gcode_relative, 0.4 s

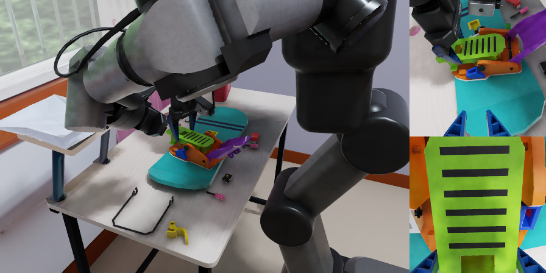R 379 -19 71, -1 1 -100, 24 97 1, 64. L 334 195 215, 2 -81 -58, -95 16 -26, 17. Camera -64 816 601, 35 -79 -50, -91 -41 0

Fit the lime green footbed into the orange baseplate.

T1 G91 G1 X1.0 Y-0.9 Z-6.4 A-0.2 B-0.1 C0.0 S22.8
T2 G91 G1 X0.0 Y0.0 Z0.0 A0.0 B0.0 C0.0 S16.2
